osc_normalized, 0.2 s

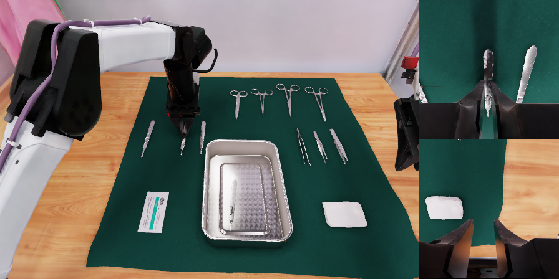R 254 -350 119, 36 1 -93, 2 -100 -1, 28. L 448 70 16, 22 0 -98, -3 -100 -1, 10. Camera -69 -10 494, 71 2 -70, 2 -100 -1

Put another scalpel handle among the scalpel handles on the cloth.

[0.000, 0.000, 0.000, 0.000, 0.000, 0.000, 0.34, -0.005, -0.002, -0.002, 0.005, 0.014, -0.001, 1.00]
